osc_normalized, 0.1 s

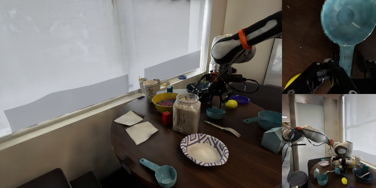R 541 -107 25, -8 19 -98, 92 39 1, 37. Camera 299 608 420, 68 -62 -39, -69 -71 -9

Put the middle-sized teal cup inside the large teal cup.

[0.007, -0.001, 0.002, 0.000, -0.007, -0.001, 0.23]
